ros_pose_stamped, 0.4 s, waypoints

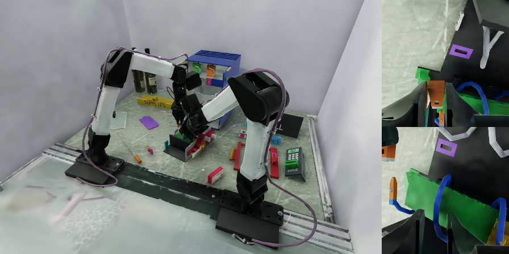R 239 19 68, 63 41 -66, 5 -87 -49, 15. L 310 74 78, 19 2 -98, 4 -100 -1, 13. Camera -447 -266 627, 77 29 -58, 35 -94 0
right_pose: {position: {x: 0.2390, y: 0.0190, z: 0.0685}, orientation: {x: -0.910, y: 0.063, z: -0.327, w: 0.247}}
right_gripper: {position: 0.0153}
left_pose: {position: {x: 0.3101, y: 0.0740, z: 0.0782}, orientation: {x: -0.995, y: -0.017, z: -0.096, w: 0.007}}
left_gripper: {position: 0.0131}

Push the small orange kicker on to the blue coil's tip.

right_pose: {position: {x: 0.2389, y: 0.0190, z: 0.0694}, orientation: {x: -0.909, y: 0.065, z: -0.326, w: 0.251}}
right_gripper: {position: 0.0000}
left_pose: {position: {x: 0.3101, y: 0.0740, z: 0.0782}, orientation: {x: -0.995, y: -0.017, z: -0.097, w: 0.008}}
left_gripper: {position: 0.0000}
